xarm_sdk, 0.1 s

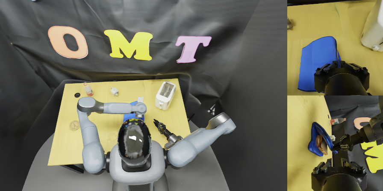R 358 -147 145, 81 56 -18, 24 -4 97, 29. L 485 -47 102, 41 -5 -91, -11 -99 0, 10. Camera -174 -22 1406, 53 -4 -85, -6 -100 0
right.set_servo_cartesian([357.6, -147.2, 145.2, 100.5, -9.5, 123.2])
right.set_gripper_position(242)
left.set_servo_cartesian([484.6, -46.6, 101.6, 179.8, -24.5, -6.4])
left.set_gripper_position(83)

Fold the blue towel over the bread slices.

right.set_servo_cartesian([357.5, -147.4, 145.0, 100.5, -9.4, 123.1])
right.set_gripper_position(248)
left.set_servo_cartesian([482.3, -46.5, 98.8, 180.1, -23.8, -6.4])
left.set_gripper_position(232)
